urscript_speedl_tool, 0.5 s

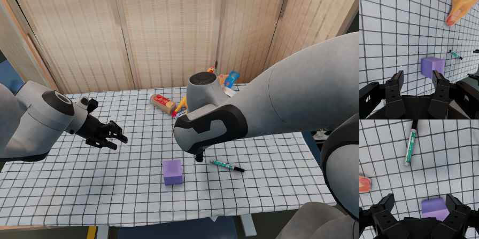R 53 678 451, 2 100 0, -14 1 -99, 85. L -242 636 459, 58 81 5, 81 -59 8, 48. Camera 826, -3 75 66, 100 3 0

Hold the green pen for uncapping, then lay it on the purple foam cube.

speedl(in_tool([0.097, -0.040, 0.025, -0.01, 0.00, 0.17]), a=5) # right
rq_move(55) # right
speedl(in_tool([0.000, 0.001, 0.000, 0.00, 0.00, 0.00]), a=5) # left
rq_move(111) # left
